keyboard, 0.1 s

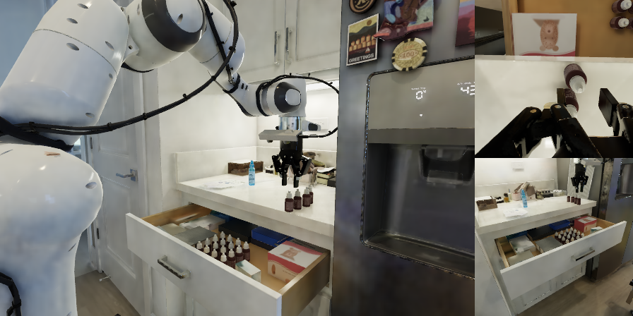R 176 182 814, 0 100 -1, -73 0 69, 39. Camera 278, 0 12 99, 100 0 0

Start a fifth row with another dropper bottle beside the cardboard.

> f1 x1
